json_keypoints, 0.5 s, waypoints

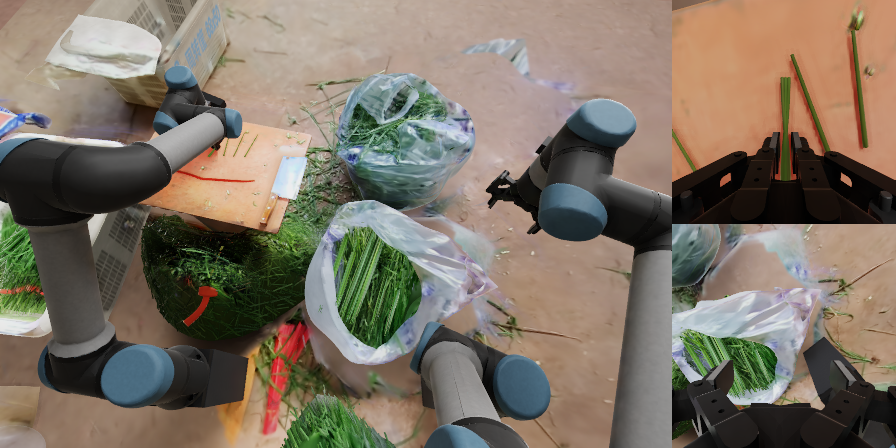R 328 -386 704, -2 -1 -100, -65 -76 2, 85. L 733 424 408, 0 1 -100, -42 -91 -1, 11. Camera -1 -30 1369, 42 2 -91, 3 -100 -1
{"right": {"points": [330.4, -384.7, 823.7, 362.5, -345.6, 702.9, 294.4, -425.4, 704.6]}, "left": {"points": [732.8, 422.5, 528.3, 726.6, 409.7, 408.2, 739.6, 437.4, 408.4]}}

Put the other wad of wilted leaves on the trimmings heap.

{"left": {"points": [724.9, 422.7, 575.1, 720.9, 414.6, 455.0, 729.4, 432.9, 455.2]}}
